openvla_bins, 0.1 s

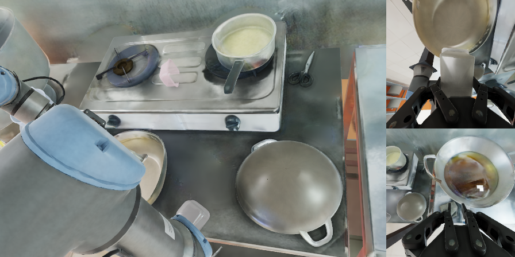R 510 -69 401, 35 11 93, 94 0 -35, 30. L -224 67 777, 72 58 37, 52 -81 27, 77. Camera 843, -27 -55 -79

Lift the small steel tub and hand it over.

128 128 128 128 128 128 88 135 130 119 119 147 111 108
